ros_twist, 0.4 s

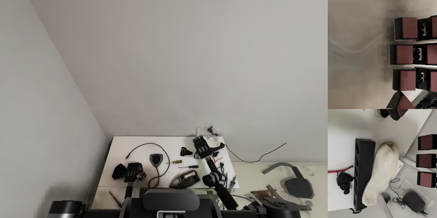R 621 -274 147, 41 72 -57, 89 -45 7, 66, tips -27 91 162, -18 158 184, -23 181 160, -21 200 131. L 448 229 25, 48 -87 -12, -74 -47 49, 7, tips -15 -101 153, -29 -103 125, -38 -124 103, -33 -141 77. Camera -51 12 1410, 68 2 -73, 1 -100 -2

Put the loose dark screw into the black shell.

right_twist: {linear: {x: 0.000, y: 0.000, z: 0.000}, angular: {x: 0.00, y: 0.00, z: 0.00}}
right_gripper: {position: 0.065}
right_thumb: {thumb_x: 0.000, thumb_y: 0.000, thumb_z: 0.000}
right_index: {index_x: 0.000, index_y: 0.000, index_z: 0.000}
right_middle: {middle_x: 0.000, middle_y: 0.000, middle_z: 0.000}
right_ring: {ring_x: 0.000, ring_y: 0.000, ring_z: 0.000}
left_twist: {linear: {x: -0.032, y: -0.034, z: 0.001}, angular: {x: -0.01, y: 0.00, z: -0.30}}
left_gripper: {position: 0.006}
left_thumb: {thumb_x: 0.000, thumb_y: 0.000, thumb_z: 0.000}
left_index: {index_x: 0.000, index_y: 0.000, index_z: 0.000}
left_middle: {middle_x: 0.000, middle_y: 0.000, middle_z: 0.000}
left_ring: {ring_x: 0.000, ring_y: 0.000, ring_z: 0.000}
